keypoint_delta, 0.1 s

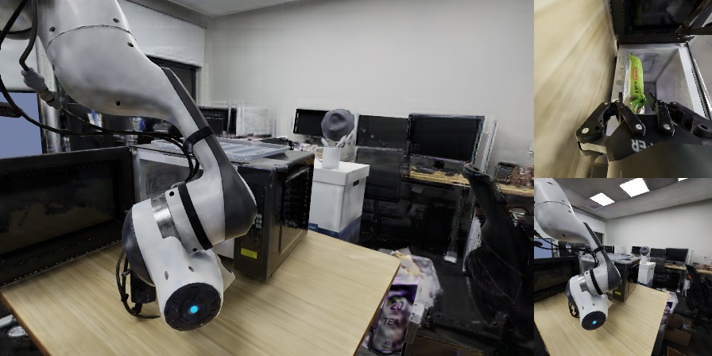R -172 290 631, -28 14 95, -4 -99 14, 56. Camera 373, 1 24 97, 100 -6 0

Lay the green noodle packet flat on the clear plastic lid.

R500500500500496500501504499
